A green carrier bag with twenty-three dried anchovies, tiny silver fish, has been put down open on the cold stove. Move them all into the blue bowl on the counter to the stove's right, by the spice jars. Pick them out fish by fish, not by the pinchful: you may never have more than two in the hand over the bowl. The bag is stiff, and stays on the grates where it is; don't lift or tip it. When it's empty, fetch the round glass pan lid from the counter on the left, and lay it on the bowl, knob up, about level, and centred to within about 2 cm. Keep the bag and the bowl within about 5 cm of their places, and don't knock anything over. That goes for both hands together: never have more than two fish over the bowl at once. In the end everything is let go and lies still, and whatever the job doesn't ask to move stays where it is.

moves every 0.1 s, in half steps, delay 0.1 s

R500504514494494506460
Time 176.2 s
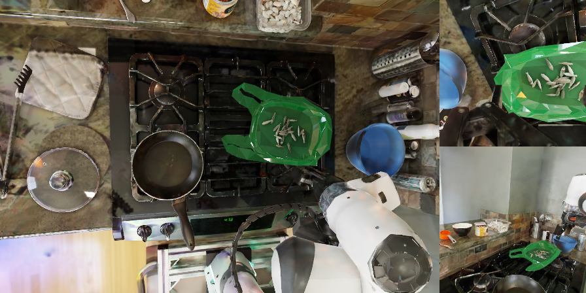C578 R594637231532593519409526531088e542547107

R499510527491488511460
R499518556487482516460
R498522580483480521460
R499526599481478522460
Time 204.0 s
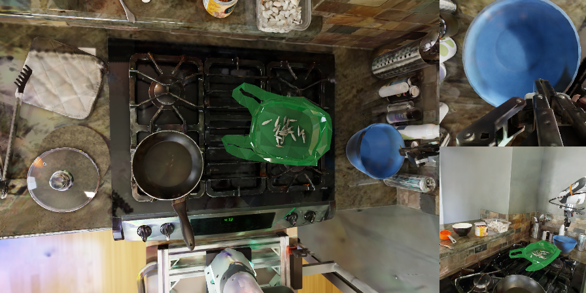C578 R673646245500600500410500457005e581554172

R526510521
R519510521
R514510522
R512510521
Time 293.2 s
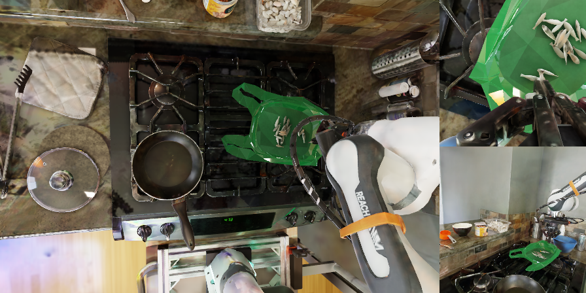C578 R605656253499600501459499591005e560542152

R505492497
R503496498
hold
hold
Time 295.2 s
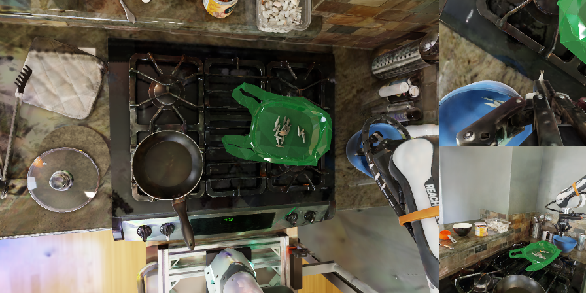C578 R643651244502600499444502583005e568545158

R598512506502482506495
R599516508502482506495
R599528508502482506495
R598536509503482505495
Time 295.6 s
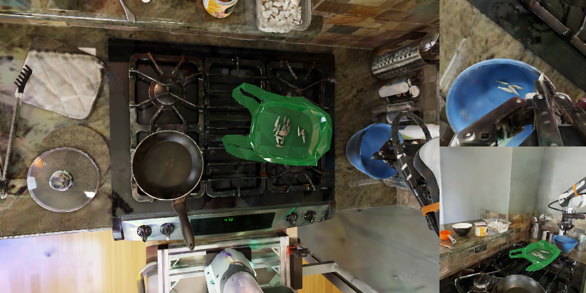C578 R657651241502600498438502579005e574547163

R590554509503482505495
R584568511503482505495
R571584513502484503495
R562594517504486502495
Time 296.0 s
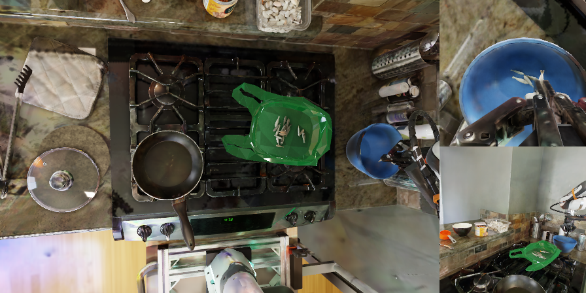C578 R668657239500600498433502574005e580552168

R548602521504490499495
R536604522506494498495
R524580522506496498495
R517570522507496500495
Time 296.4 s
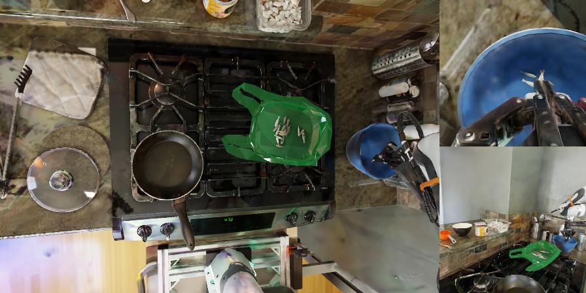C578 R674670239499600496430502572005e586557174

R514560522507496500495
R513554520509496499495
R515552519509496499495
R514542517509496499495
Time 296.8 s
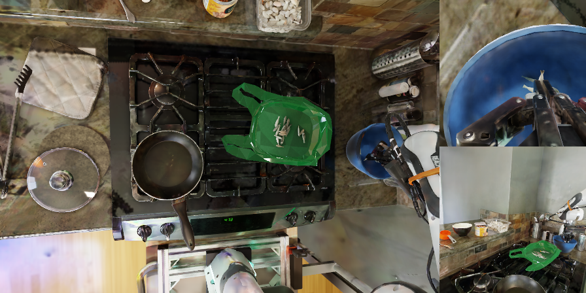C578 R674678239499600496430502572005e588560177

R513538516509496499495
R510534515508498497495
R510534515506498498495
R507534514506498498495
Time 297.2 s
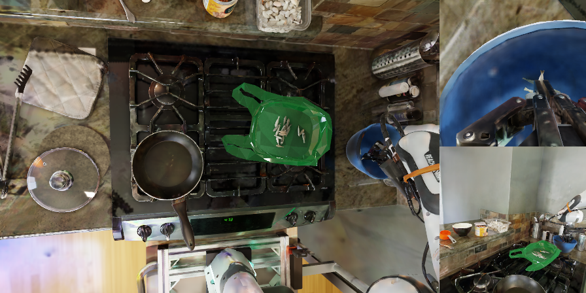C578 R675681240499600497430502571005e589562178

R509536513506498498495
R510536515508498497495
R510530515509498499495
R509524513509498499495
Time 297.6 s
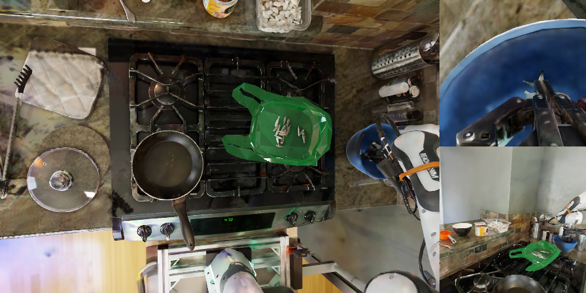C578 R675684240499600496430502571005e590563179

R508518512507498500495
R508514512506498498514
R509514513506498498511
R509514513506496498510
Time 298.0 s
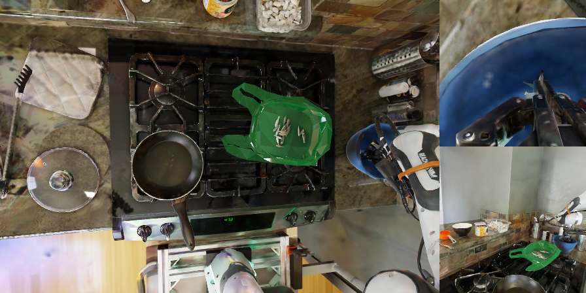C578 R675685240499600497430502571010e591563179

R507514510506498498500
R504510507
R504506502
hold
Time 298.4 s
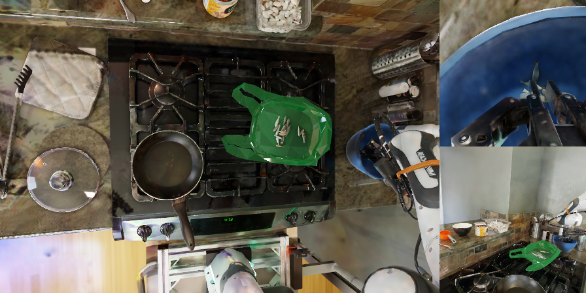C578 R675687241499600499429500571016e591564180

hold
hold
hold
hold
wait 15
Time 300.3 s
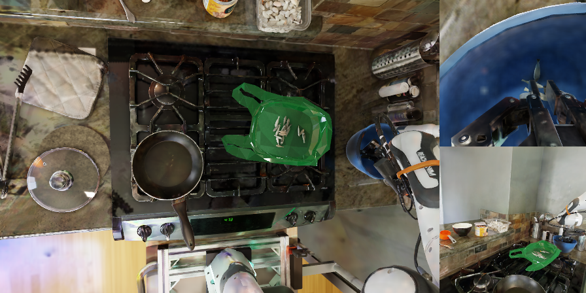C578 R676687241500600500429500571016e591564180

R497486499
R497470499
R497430499
R495396496
R487370499498498501500
R483358499496496501500
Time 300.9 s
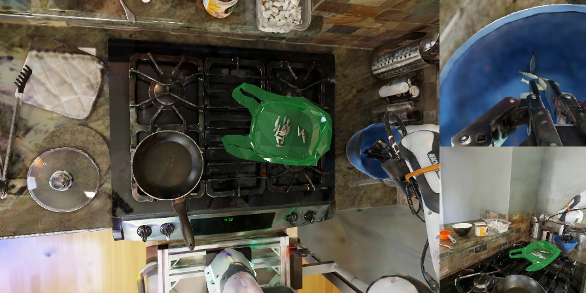C578 R676678242500600502429499571016e589561177

R469376501494494499500
R459396503493492500500
R445426508492492498500
R436444512492492498500
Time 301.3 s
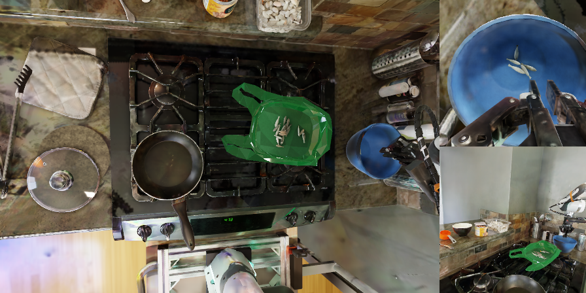C578 R671659245499600503426497568016e583554171

R423464515492492498500
R413478515493494497500
R408490513493494497500
R405496513493494497500
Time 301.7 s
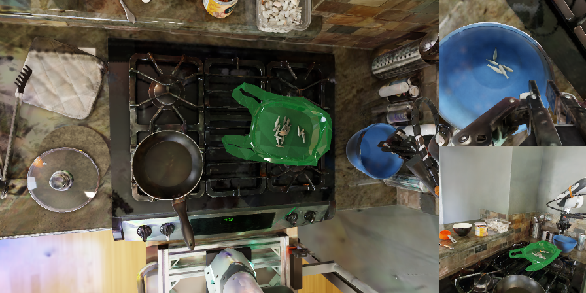C578 R660652250498600503423497563016e578551169

R405500513493494497500
R409502515494494494500
R412502516496494493500
R416502518496492493500
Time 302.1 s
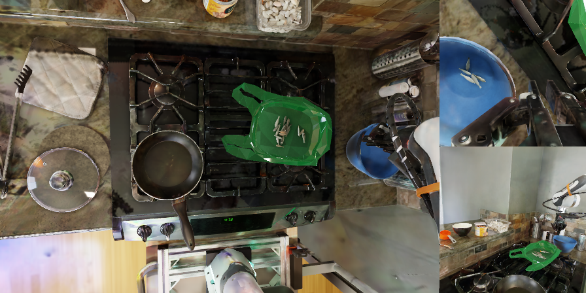C578 R645652254496600501419497559016e573549166

R417502520497492492500
R417502520497494492500
R418502521499494491500
R418502521499494491500
